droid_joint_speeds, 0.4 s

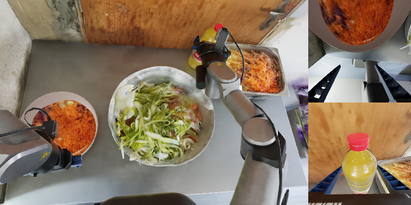R joints -82 -54 97 -50 -12 25 17, 724 -389 181, 90 -22 -36, -24 -97 0, 101. L joints 16 163 21 -138 -34 -36 -136, 212 186 177, -10 -1 -99, 13 -99 0, 100. Camera 167 7 876, 35 -17 -92, -6 -98 16

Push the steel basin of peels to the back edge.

[-0.16, -0.56, 0.00, -1.09, -0.01, 0.54, -0.01, 0.00, 0.00, 0.00, 0.00, 0.00, 0.00, 0.00, 0.00, 0.00]
